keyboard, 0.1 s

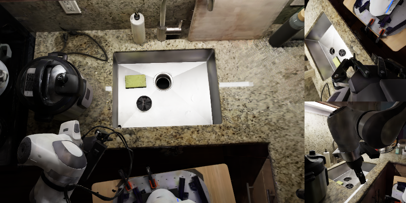R -187 873 22, 43 90 6, -52 29 -80, 63. Camera 989, 0 97 23, 100 0 0

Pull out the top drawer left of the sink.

> a7 f7 s7 q3 l1 x1
